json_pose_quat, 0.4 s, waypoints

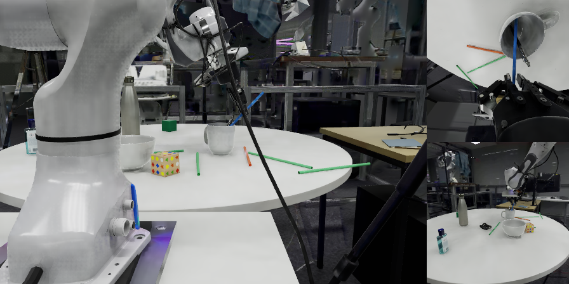R 659 -293 137, 7 -42 -90, 99 16 0, 25. Camera -490 -190 262, 98 0 -19, 0 -100 0
{"arm": {"position": [0.659, -0.293, 0.137], "rotation": [0.166, 0.631, 0.745, -0.143], "gripper": 0.025}}

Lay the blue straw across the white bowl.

{"arm": {"position": [0.660, -0.290, 0.136], "rotation": [0.165, 0.629, 0.747, -0.139], "gripper": 0.026}}
